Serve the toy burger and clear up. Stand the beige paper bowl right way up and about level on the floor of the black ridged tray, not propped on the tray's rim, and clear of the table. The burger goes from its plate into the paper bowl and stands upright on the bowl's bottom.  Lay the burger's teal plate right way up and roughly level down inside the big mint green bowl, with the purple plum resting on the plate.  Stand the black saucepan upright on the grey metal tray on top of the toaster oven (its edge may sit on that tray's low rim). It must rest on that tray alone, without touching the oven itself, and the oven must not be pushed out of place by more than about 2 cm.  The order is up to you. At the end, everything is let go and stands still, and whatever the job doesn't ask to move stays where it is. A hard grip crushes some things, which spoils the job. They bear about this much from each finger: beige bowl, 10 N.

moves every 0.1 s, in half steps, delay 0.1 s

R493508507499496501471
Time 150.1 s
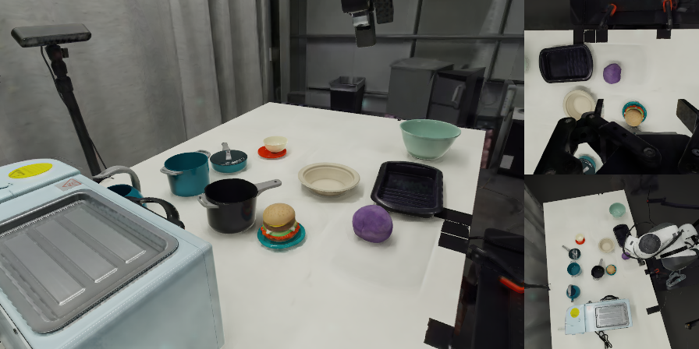C527 R536515364524596511450522417088e629446308

R488514513499492501471
R467536532494478503473
R452556551493468504484
R432580574489454506494
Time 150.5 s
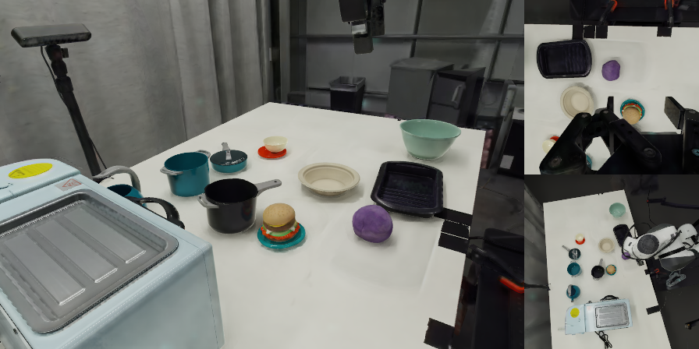C527 R533518367522597511455520413059e626446310

R417598589487444507500
R409606598487438507500
R406610601487436507500
R403606601487434507500
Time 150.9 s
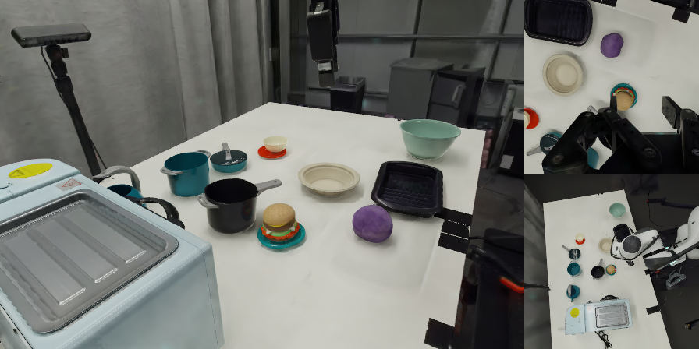C527 R521533379514598510481513403059e616446318

R397602601487434507500
R392598601486434509500
R389598601486434509500
R389596601485436510500
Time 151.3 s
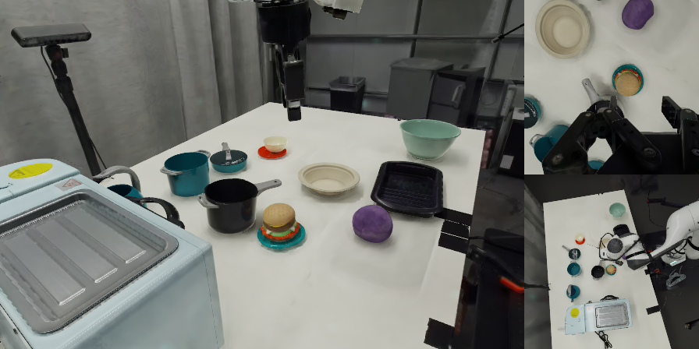C527 R506551394507599508518506402059e601451330

R392594601485438510500
R403582590486448509500
R414570581489454509500
R431548561490466507500
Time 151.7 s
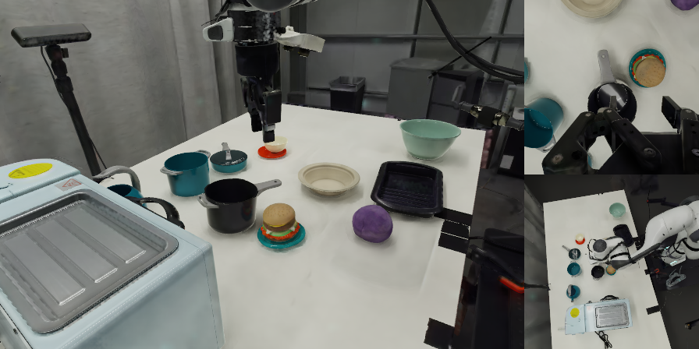C527 R496564405503600503540502408059e590457340

R444528544493474507500
R460510525494484506500
R471498513496492504500
R480492506497496503500
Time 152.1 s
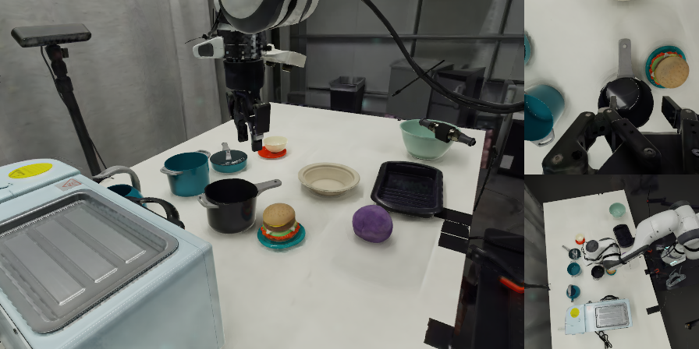C527 R490568410501600501549500413059e584462345

R487490505
R492490503
R493492502
R496494502
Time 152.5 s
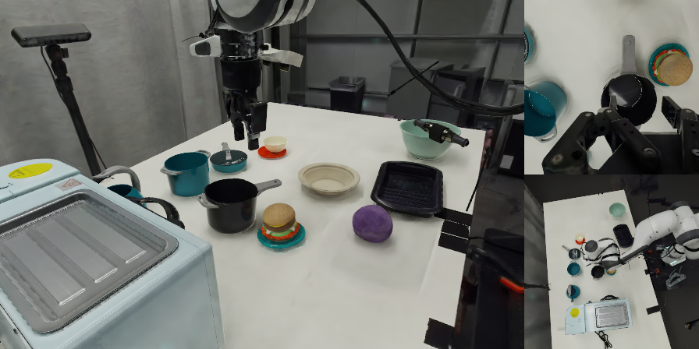C527 R489567410500600501549501413059e583463346

hold
hold
hold
hold
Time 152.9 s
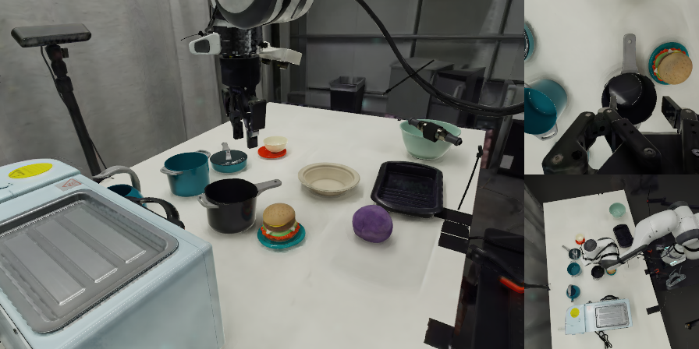C527 R489567411500600500550500413059e583463346

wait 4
R509510503
R516520507
R533544518
R547564526
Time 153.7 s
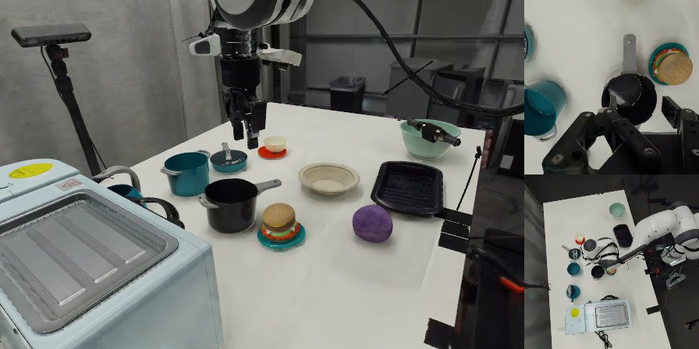C527 R490569411501600499550499413059e583464347

R554580530
R557588530
R544588520
R530586512
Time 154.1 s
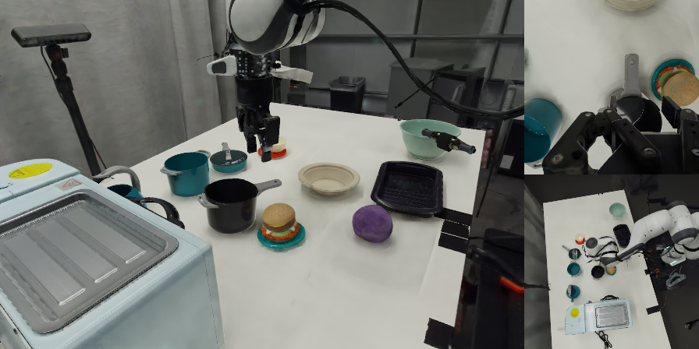C527 R497581416502600498549498413059e583466350

R516584504
R508584500
R506576500
R504566501
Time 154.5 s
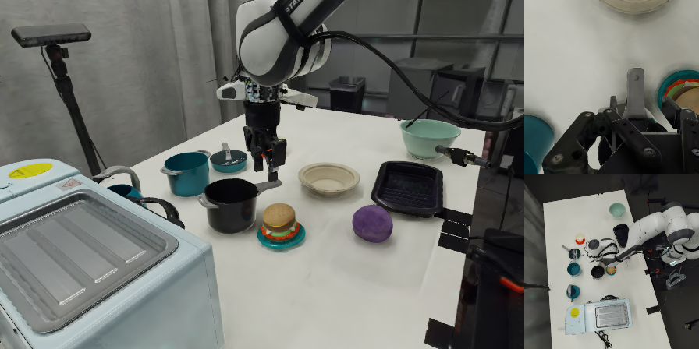C527 R499593416501600498549498413059e581469353

R503548503
R504536504504498504500
R504520504506498503500
R504510504506498503500
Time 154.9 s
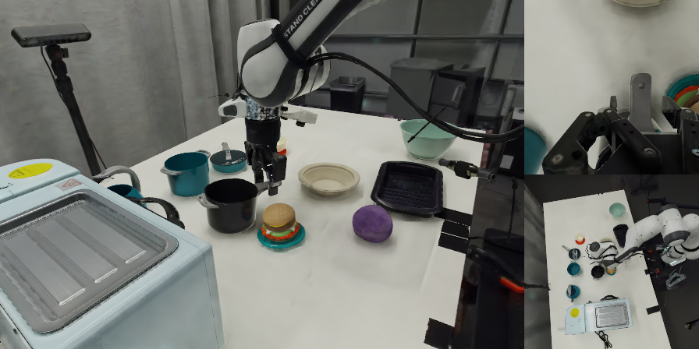C527 R499599416501600498549498413059e579471355

R506504503
R506502503
R506502503
R506502503
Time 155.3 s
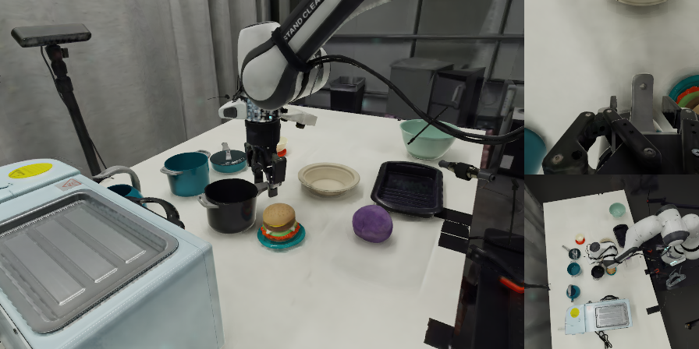C527 R498600416500600498550498413059e579472355

R507502501
R508500500
R507496498
R506494497
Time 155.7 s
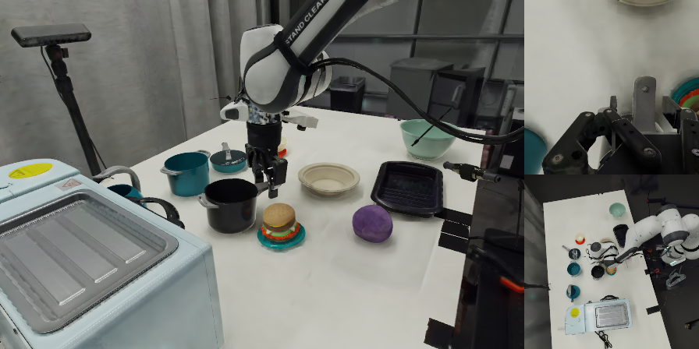C527 R499601417499600499550500413059e579471355

R504492498
R503492497
R503496500
hold
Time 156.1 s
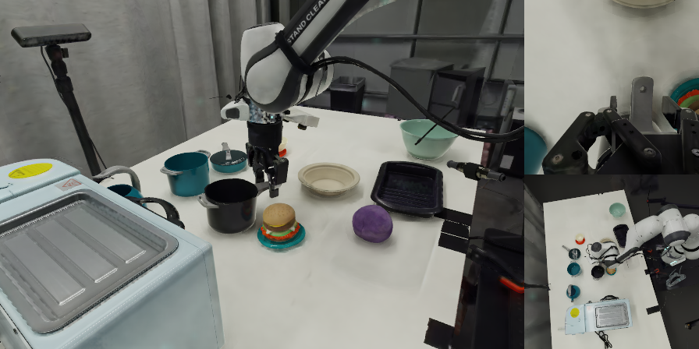C527 R499600416500600500550500414059e579471354

hold
hold
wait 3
R497502500500502500460
R497502500500502500460
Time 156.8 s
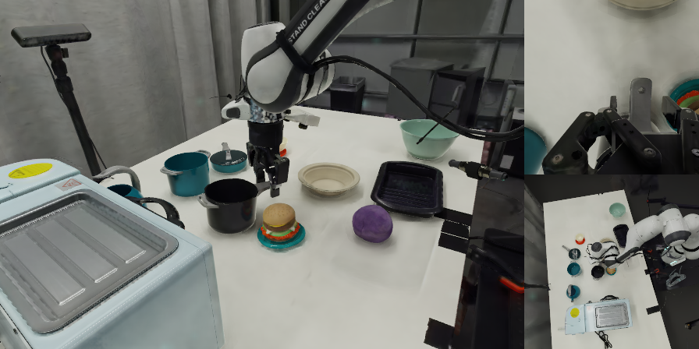C527 R500600416500600500550500414051e579471354

R497502500500502500460
R497502500500502500460
R497502500500502500465
R497500500500502500475
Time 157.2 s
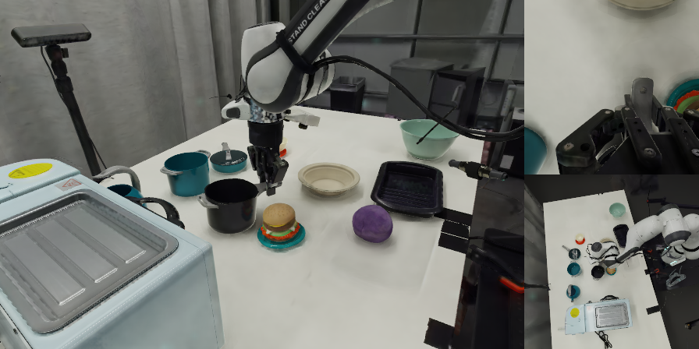C527 R500600416500600500550500414025e579471354

R497502500500500500476
R497502500500500500476
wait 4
R497488500
R497476500
R499438501
R500402500
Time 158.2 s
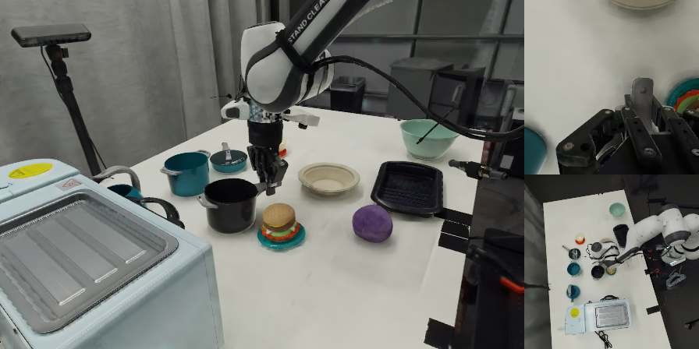C527 R499599417500600501550501413025e580469353

R503354500
R506322497
R507304493
R510300490
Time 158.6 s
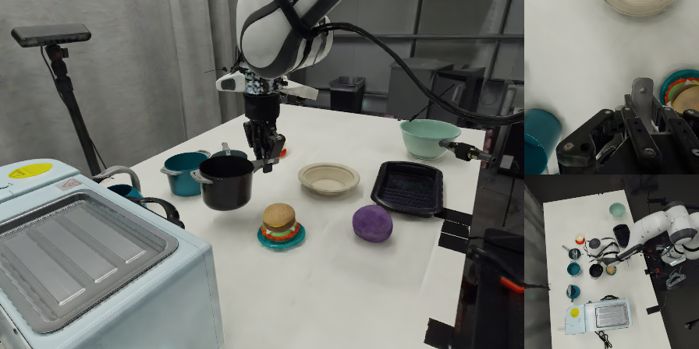C527 R498578418500600502550502413025e584464349

R504308476
R498316465
R482336432
R467354407
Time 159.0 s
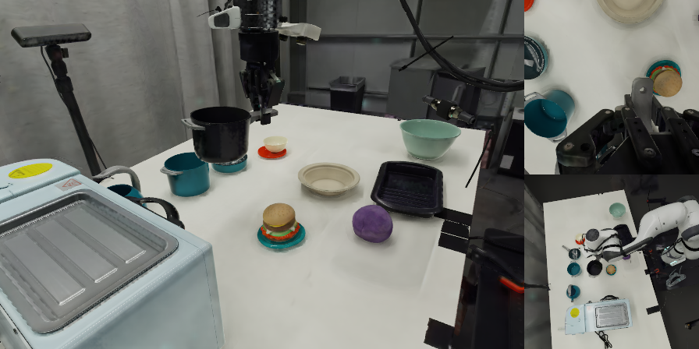C527 R497551415500600502550502413025e591457342

R451388375
R442414356
R437444343
R437464340
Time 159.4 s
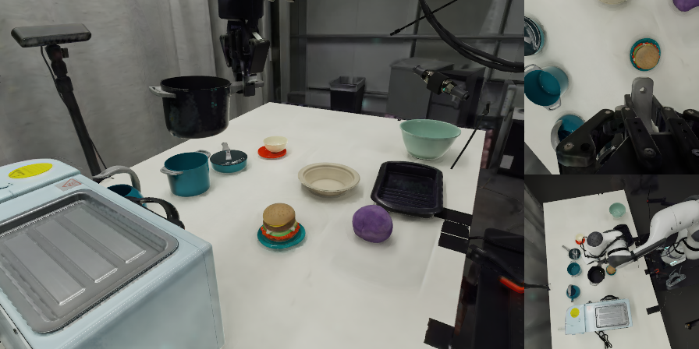C527 R488537395499600502550502413025e592454336

R440478340
R440484343
R442486344
R442486347
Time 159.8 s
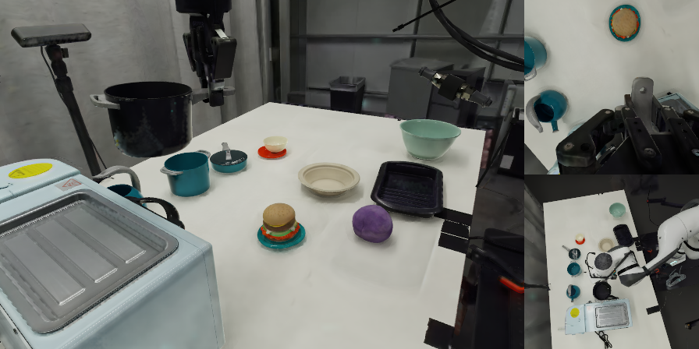C527 R477535370499600501550501413025e591454330

R440486351
R438486357
R442490378
R447492396
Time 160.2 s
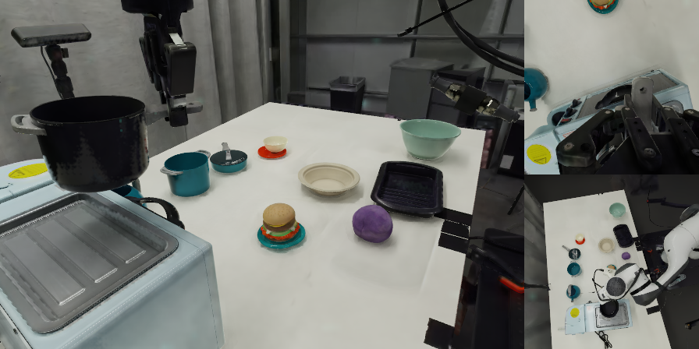C527 R468534346499600502550502413025e588455327

R459492430
R469492454
R481492479
R490492493
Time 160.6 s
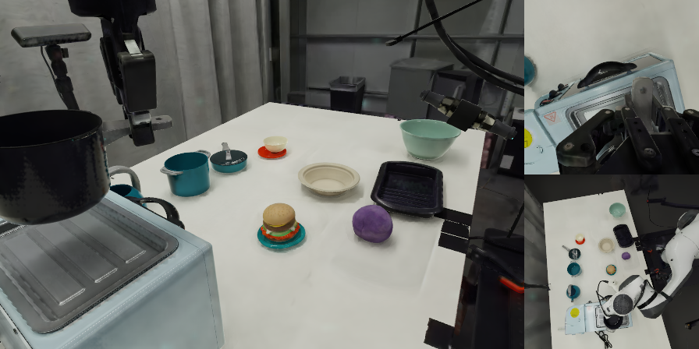C527 R463534336499600502550502413025e584456325

R496490499
R497490500
R500490500
R500492500
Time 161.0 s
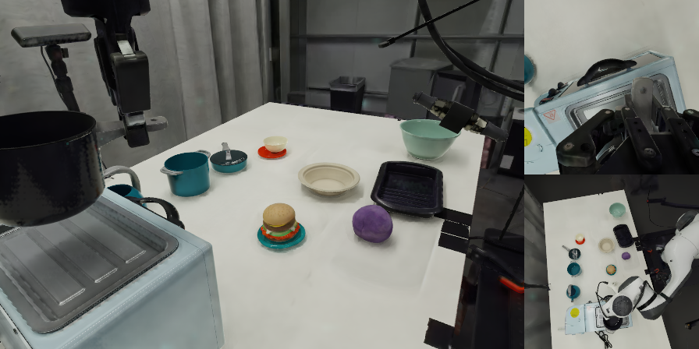C527 R463534337499600501549502413025e583457325

R499492499
R499496499
hold
hold
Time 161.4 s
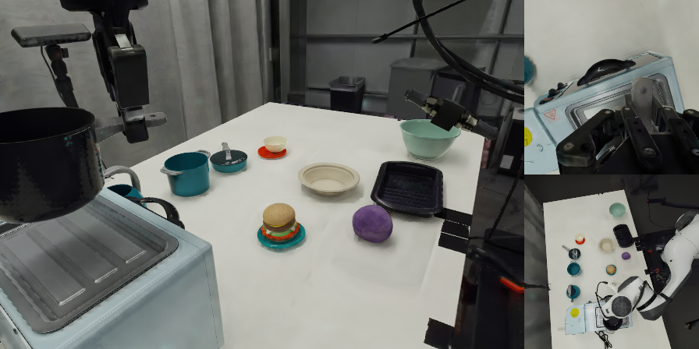C527 R463533336500600501549501413025e582457326

hold
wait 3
R503512500
R503526500
R501552499497498500490
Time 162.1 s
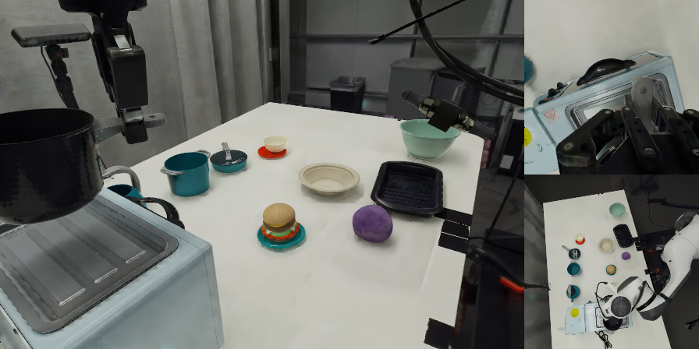C527 R462534336500600501550500413025e582458326

R501576499
R501584499
R501582499
R503564497
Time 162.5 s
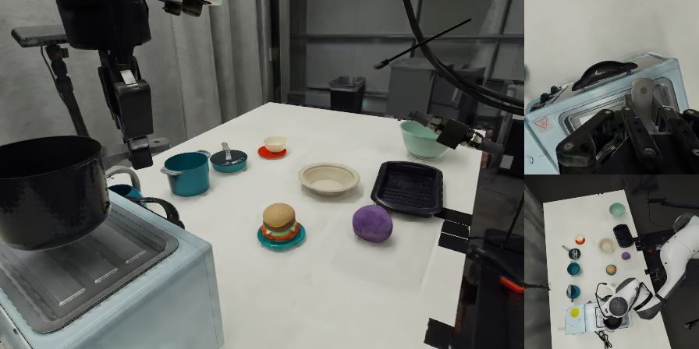C527 R462544336502600499550498413025e580459327

R504548498
R503530500
R504520501
R504512501503498506536
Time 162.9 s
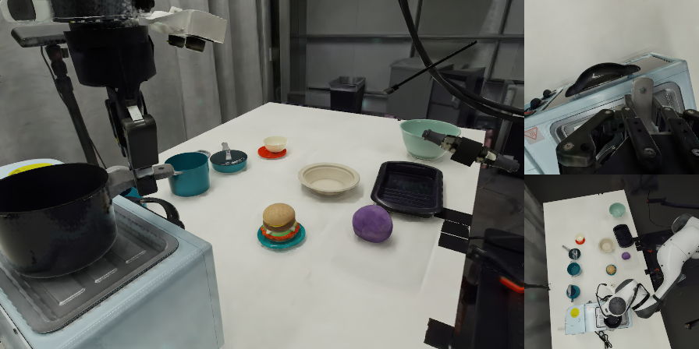C527 R462550336502600499550498413025e579460327

R503508503503498506536
R504506501503498506536
R506506503503500503527
R507506501503500503517
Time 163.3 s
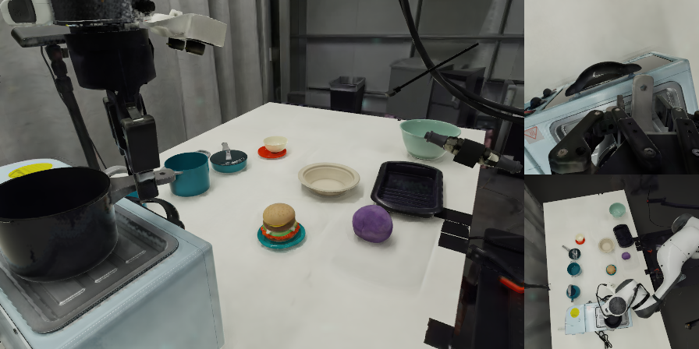C527 R462550336501600499550498414053e579460327

R509506503503500503508
R509502503
R509498503
R506496503
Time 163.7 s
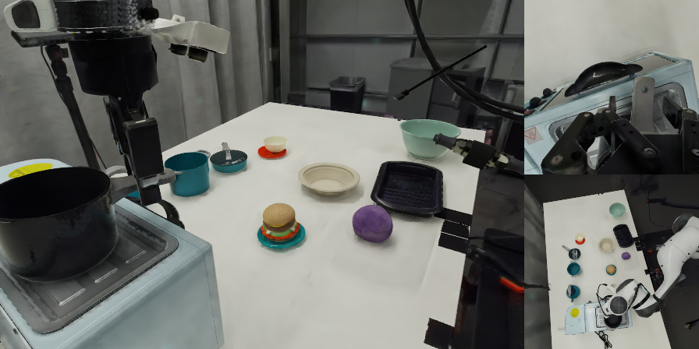C527 R462551336500600500551500414061e580459327

R503496503
hold
hold
hold
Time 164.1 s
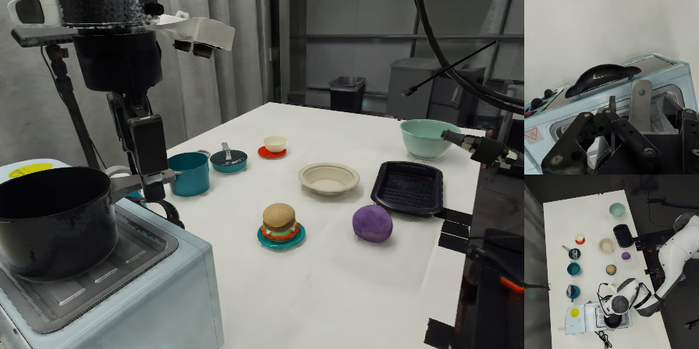C527 R463550336500600500551500414061e581458327

R497490500
R497476500
R497438500503502500500
R497402500506506500500
R510376513520520500500
R520364522535534501500
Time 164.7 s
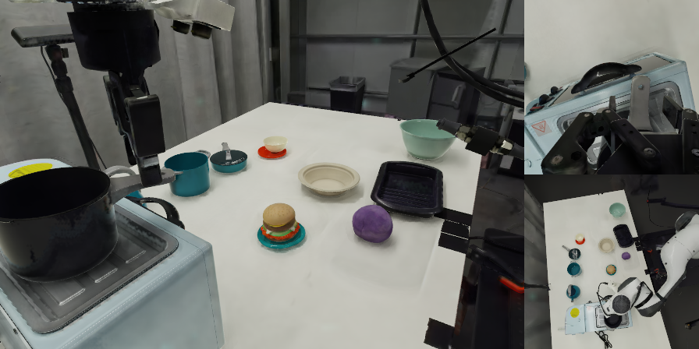C527 R463541338498600503549504413061e584457325

R552422553541540501476
R581482578542542502476
R603546601535538501478
R616584614530534501489
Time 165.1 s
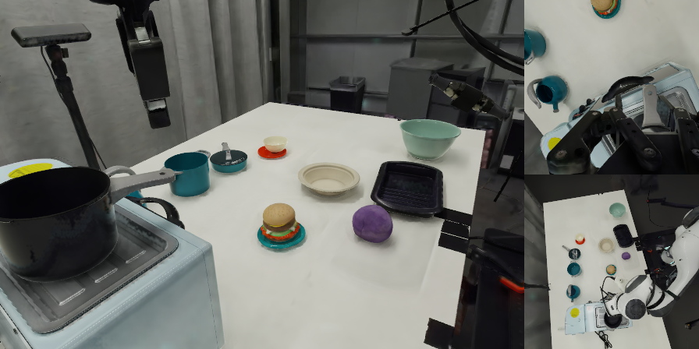C527 R471532348499597525533524409037e591453322

R617600612528532502500
R617602609530532504500
R615600605531532505500
R612596599530532506500
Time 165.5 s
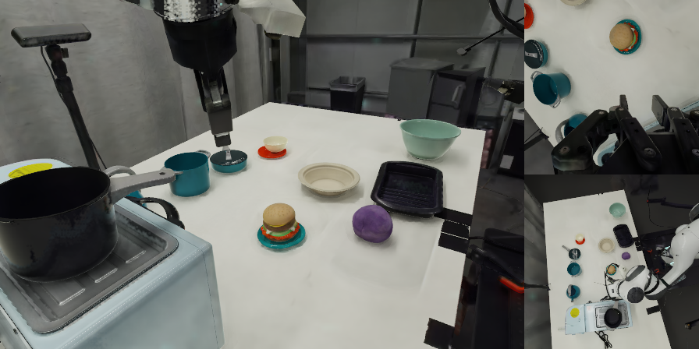C527 R487548367504592540519538410036e597450322

R610594600531530508500
R608592601531530508500
R605592601531530508500
R601592603530530506500
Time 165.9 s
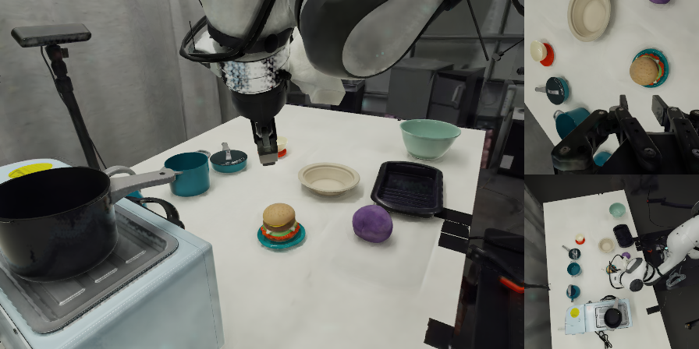C527 R504563384509584554506553416036e600450324

R597594604527528507500
R590598606526526508500
R584606603526526508500
R578610600526528508500
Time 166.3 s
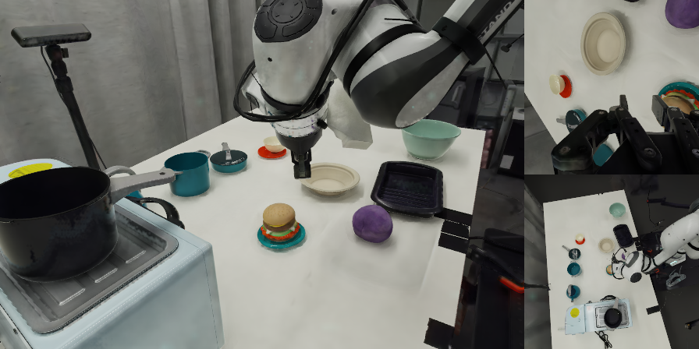C527 R521576400515576564495565424036e597451328

R560606585528530508500
R543598571530530506500
R517576549527526507500
R497554535524522504500
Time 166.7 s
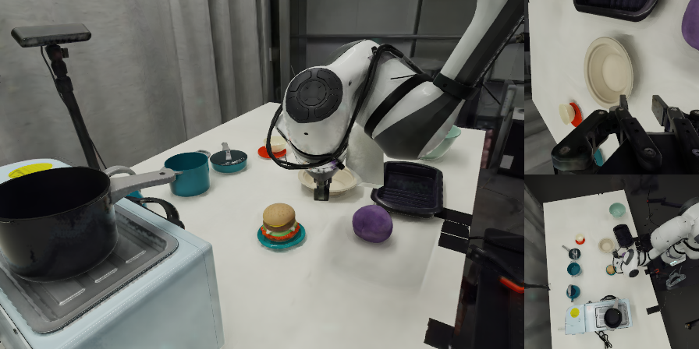C527 R533591409522568570484573433036e590455335

R482526527518516504500
R475508523514510503500
R475498520511506503500
R479494519511504503500
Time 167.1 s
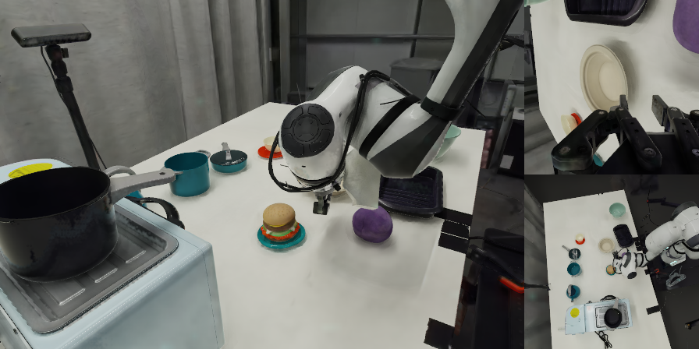C527 R533596410525566571480575437036e585459337

R482494519510504501500
R483494517510504501500
R485498513508504500500
R489500509
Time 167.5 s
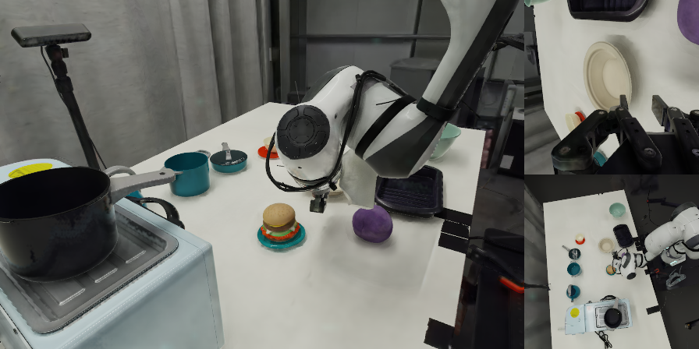C527 R531594412525564573479577440036e584459337

R494502506
R499502504
hold
hold
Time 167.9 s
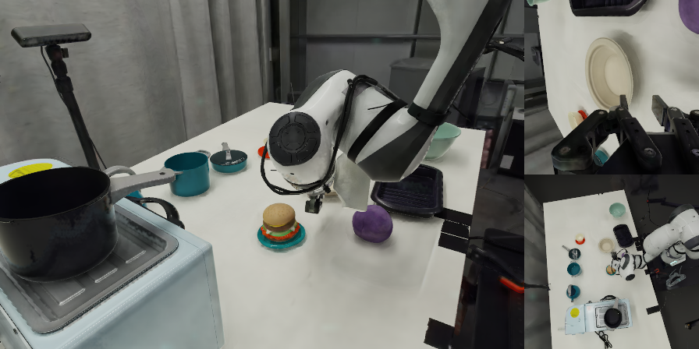C527 R530595413526562574479578441036e582460338

R503498497
R503498497
R503498497
R503498497
R503498497
R503498497
R503498497
R506506508
R509514520
R516532541
R521548556
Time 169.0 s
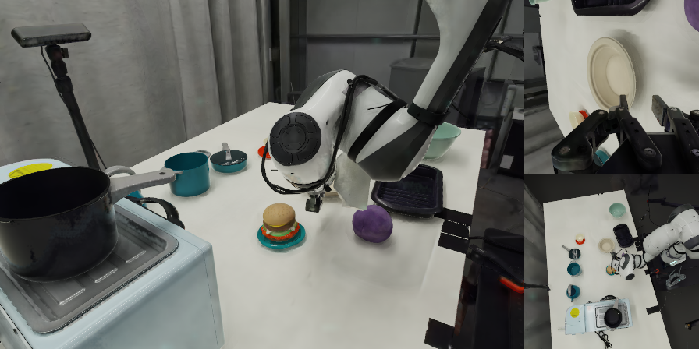C527 R531595415526561575480579442036e582461339

R518556556
R511554549
R501546540
R495538531
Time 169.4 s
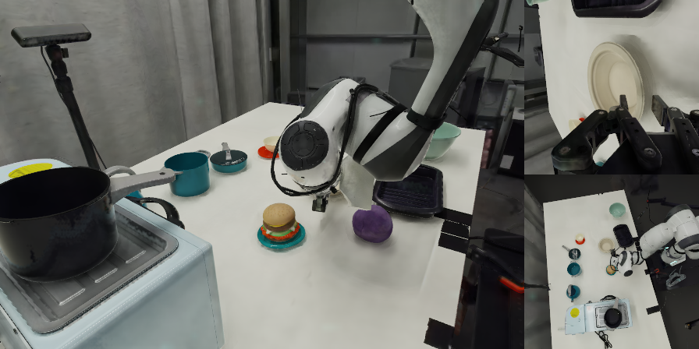C527 R535600422527561574480579442036e580463342

R491528521
R490522516
R490518510
R492516509
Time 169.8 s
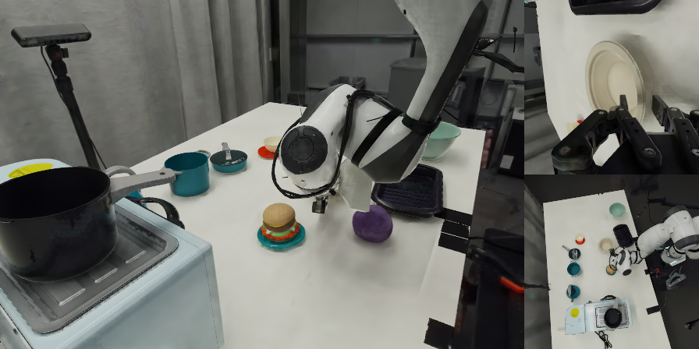C527 R535602424527561574480579442036e579465344

R495514509
R497510506
R499506501
hold
